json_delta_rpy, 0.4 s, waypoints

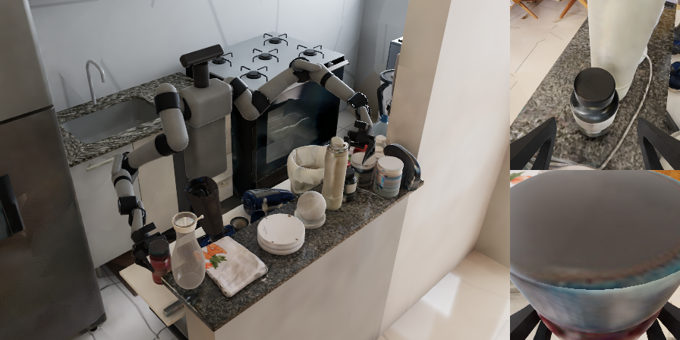R 364 -471 125, 94 0 -34, 0 -100 0, 65. L 527 267 285, 30 -81 -50, -94 -35 1, 68. Camera 1431 -1022 1284, -62 55 -56, 67 75 0

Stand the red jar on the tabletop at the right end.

{"right": {"position": {"x": 4.5, "y": 0.9, "z": -12.4}, "rotation": {"roll": -0.4, "pitch": -0.6, "yaw": 0.2}, "grip": 0.27}, "left": {"position": {"x": -0.4, "y": 0.5, "z": -1.6}, "rotation": {"roll": 0.1, "pitch": 0.0, "yaw": -0.2}, "grip": 0.76}}
